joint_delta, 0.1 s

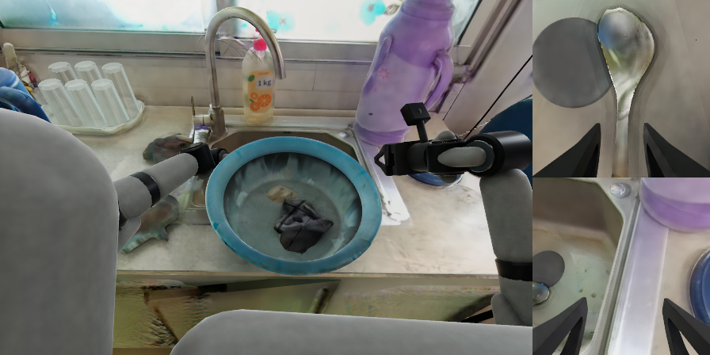R joints 2 29 10 -137 38 78 1, 545 -221 258, 70 20 -68, 26 -97 -2, 60. L joints -32 28 -40 -69 -18 -2 -66, 553 105 71, -3 -44 -90, -98 21 -7, 33. Torso joints 524. Base. Camera 65 61 667, 70 1 -72, 5 -100 3

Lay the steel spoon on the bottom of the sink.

R500500500500500500500501 L473517499471533555468501
